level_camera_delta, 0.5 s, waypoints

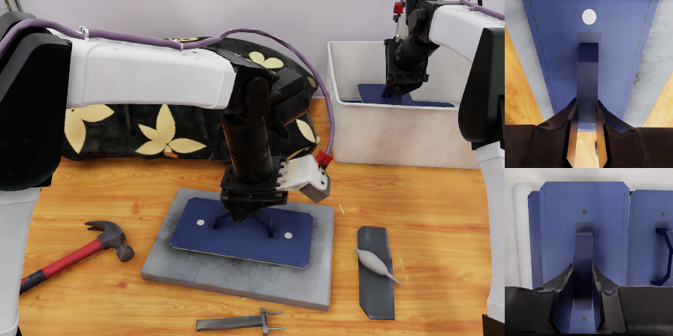R 310 442 753, 4 75 65, 100 1 -6, 20. L -25 477 424, 15 99 -3, -18 0 -98, 20. Camera 549, -1 67 75, 100 2 0

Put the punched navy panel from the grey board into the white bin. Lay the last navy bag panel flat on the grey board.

R502505504501503499480 L500500500500500500480
